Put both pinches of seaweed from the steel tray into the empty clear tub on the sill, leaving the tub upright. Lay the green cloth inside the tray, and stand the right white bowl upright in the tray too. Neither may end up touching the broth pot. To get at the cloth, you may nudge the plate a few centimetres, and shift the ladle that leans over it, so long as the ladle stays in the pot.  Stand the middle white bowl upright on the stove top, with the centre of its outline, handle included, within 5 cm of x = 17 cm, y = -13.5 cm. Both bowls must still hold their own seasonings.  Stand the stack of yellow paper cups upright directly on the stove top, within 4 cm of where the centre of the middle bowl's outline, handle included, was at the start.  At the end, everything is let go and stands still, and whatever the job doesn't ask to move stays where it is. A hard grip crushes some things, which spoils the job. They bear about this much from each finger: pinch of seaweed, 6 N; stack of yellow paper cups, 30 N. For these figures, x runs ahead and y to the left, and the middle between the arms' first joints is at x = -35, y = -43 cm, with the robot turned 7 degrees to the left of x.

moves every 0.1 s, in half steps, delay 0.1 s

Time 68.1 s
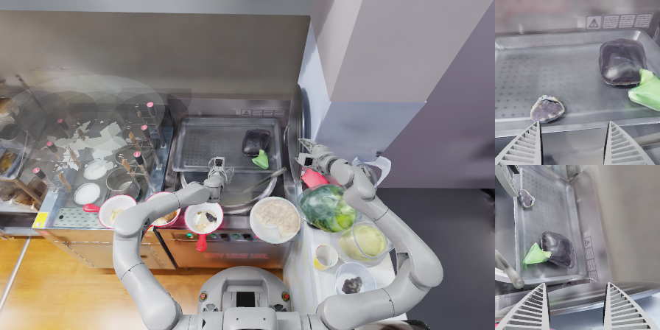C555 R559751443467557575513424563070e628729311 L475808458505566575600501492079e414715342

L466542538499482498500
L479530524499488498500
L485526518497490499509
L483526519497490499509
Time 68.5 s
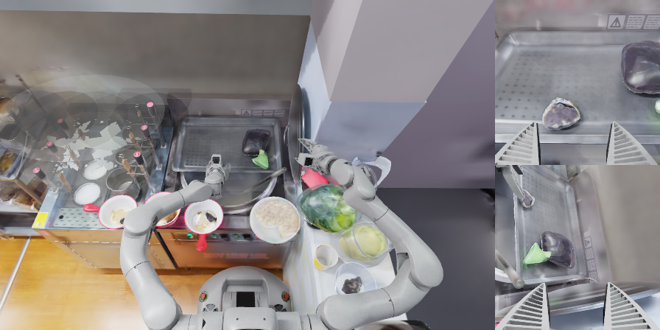C555 R559751443467557575513424563070e628729311 L469814466498566575600501502086e419719345

L485524518498490497505
L489520513498492497500
L492516509499492498500
L495512507499494498500
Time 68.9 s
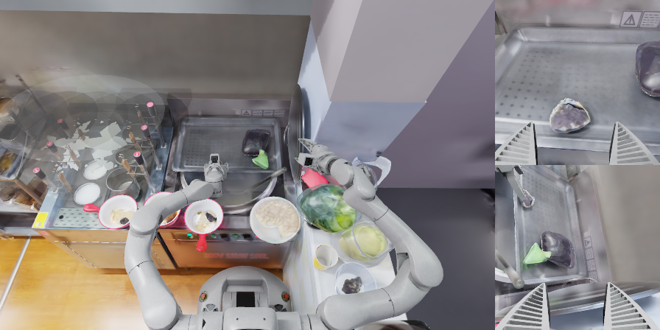C555 R559751443467557575513424563070e628729311 L466818469494566575600501508092e423721346

L496512505498494497500e517496506
L496510505498494497500e517494506
L498496513
L497500511
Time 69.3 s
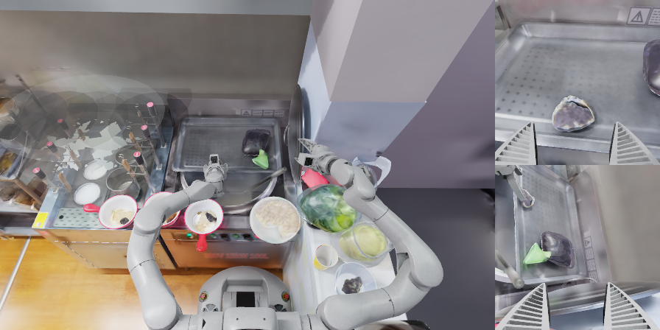C555 R559751443467557575513424563070e628729311 L465820470492567574599500511092e426722347

L496506505499496498500
L497506502
L499506498
hold
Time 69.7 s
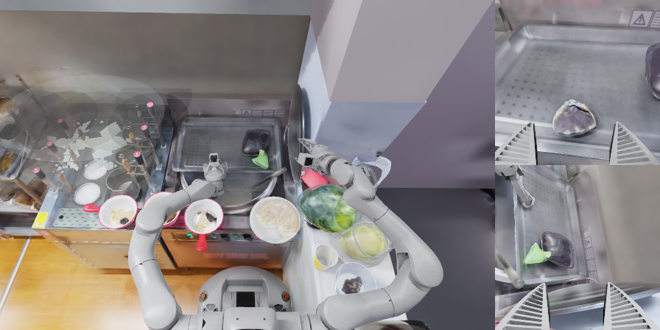C555 R559751443467557575513424563070e628729311 L464820472491566574599500512092e427722348

hold
hold
hold
hold
hold
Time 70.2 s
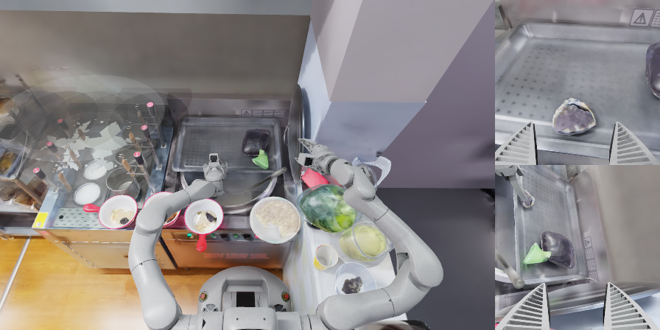C555 R559751443467557575513424563070e628729311 L464821472491567574599500512092e427722348

hold
L497518523503498501500
L494538545
L498532533503502501500
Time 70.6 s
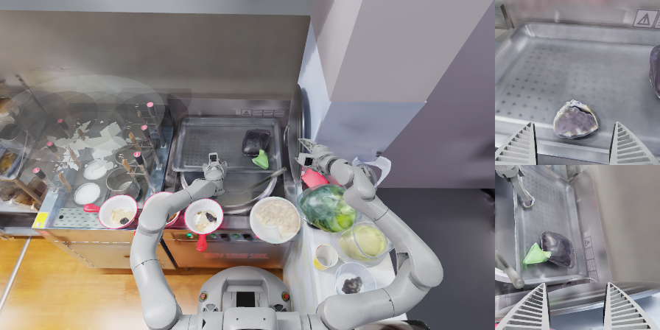C555 R559751443467557575513424563070e628729311 L463823475490566574599499514092e430724349

L499538531
L496548541505502504500
L497556539505502504500
L504544523
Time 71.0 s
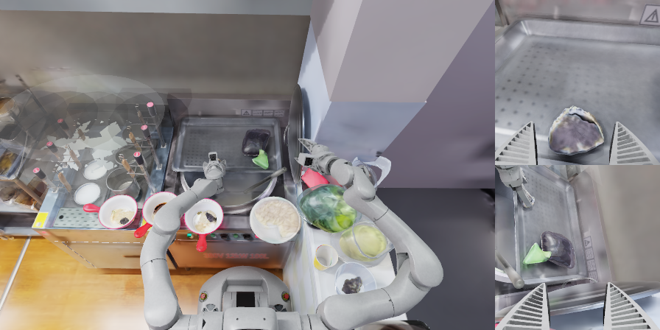C555 R559751443467557575513424563070e628729311 L462831483490565576599498514092e440731350

L502528512
L502516508
L500512504
L499508503
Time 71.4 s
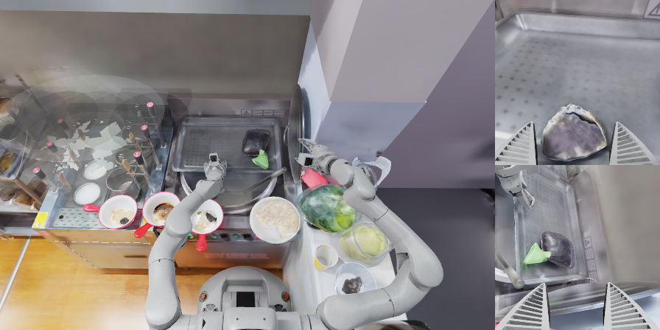C555 R559751443467557575513424563070e628729311 L462836485491564576599498514092e448736350

L499506503
L477500500499516503500
L459498496498526504500
L442490499499522503500
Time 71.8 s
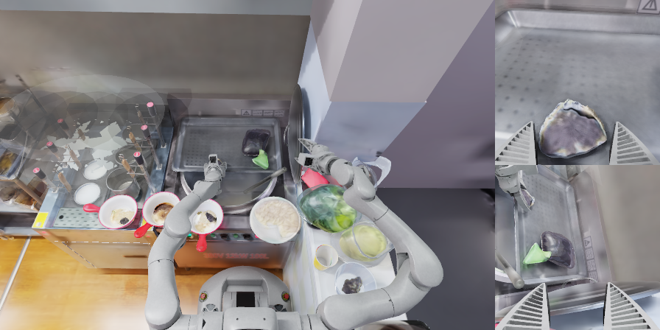C555 R559751443467557575513424563070e628729311 L461838485496565576600498507092e446736350

L454488501499520503500e441488494
L462490499499518503500
L466504492499512503500
L474504494499510503500
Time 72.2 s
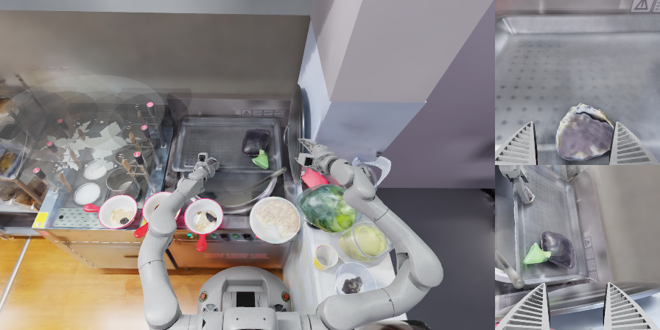C555 R559751443467557575513424563070e628729311 L453836485505565576600498494092e435734349

L481496499499510503500
L482494501499508503500
L490496503499492503500
L498500504499476503500
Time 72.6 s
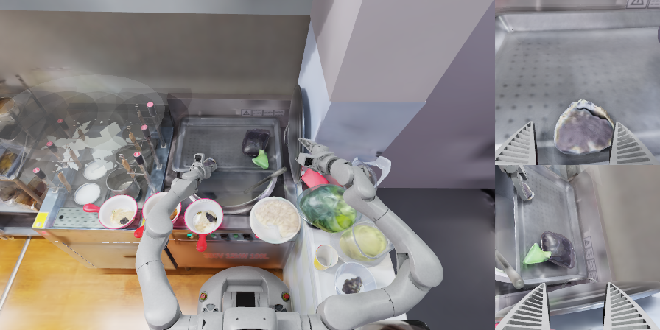C555 R559751443467557575513424563070e628729311 L449837484508566575600499491092e433734349

L513504499498482501500
L517506497498484501500
L510504501497474499500
L513504499499480498500
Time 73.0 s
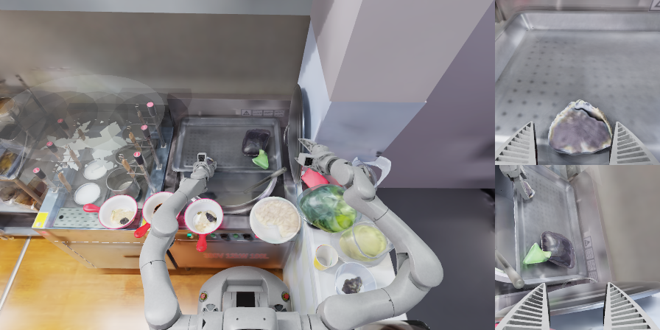C555 R559751443467557575513424563070e628729311 L449837485495566575600500507092e437734350

L514506497500494500500
L504502500
L504500500
hold
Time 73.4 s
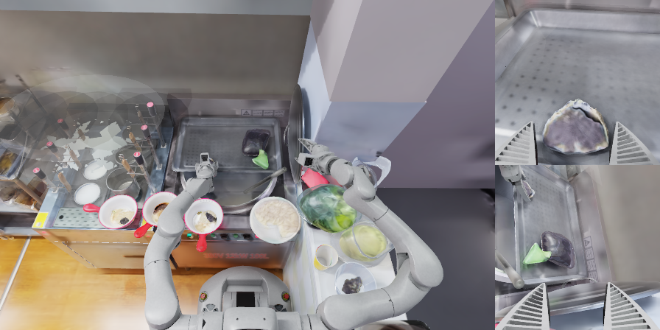C555 R559751443467557575513424563070e628729311 L451837485490566574599500513092e442736350

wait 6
L500500500500494500500
L500502500500488500500
L479504500500504500500
L463504500500520500500
